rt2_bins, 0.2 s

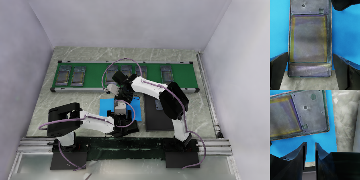R 258 3 43, 3 27 -96, 99 -16 -1, 17. L 163 42 25, 81 4 -58, 4 -100 -1, 80. Camera -181 -15 962, 49 -3 -87, -1 -100 3

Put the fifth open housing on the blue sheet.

0 127 105 129 128 129 99 205 131 128 135 121 127 130 71
